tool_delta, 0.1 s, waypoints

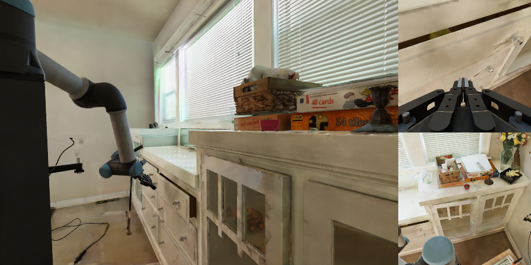R -282 356 1150, 72 69 1, 1 0 -100, 1. Camera 21, 0 3 100, 100 2 0

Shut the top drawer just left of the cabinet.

R530480529499500500499
